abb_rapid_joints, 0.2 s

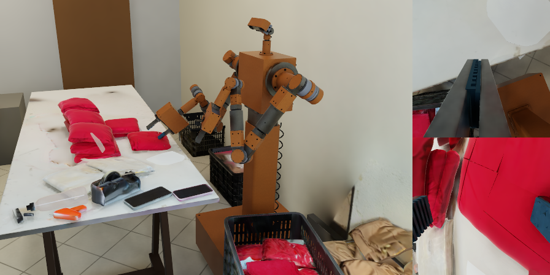R joints 128 -106 -116 -99 -31 97 96, 542 -122 80, 77 -20 -60, -63 -26 -73, 85. L joints -123 -99 140 -139 -9 142 -41, 415 183 130, 44 -16 -88, -34 -94 1, 0. Camera 950 1736 739, -32 -88 -34, -94 35 0
T_ROB_R: MoveAbsJ [127.9,-106.4,-116.3,-99.1,-31.2,96.8,95.7], vmax, fine, tool0;
T_ROB_R: g_MoveTo 85.4;
T_ROB_L: MoveAbsJ [-123.2,-98.7,140.1,-138.7,-9.2,142.0,-40.7], vmax, fine, tool0;
T_ROB_L: g_MoveTo 0.0;

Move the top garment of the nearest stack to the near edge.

T_ROB_R: MoveAbsJ [127.9,-106.7,-116.0,-99.5,-31.1,97.9,94.9], vmax, fine, tool0;
T_ROB_R: g_MoveTo 85.5;
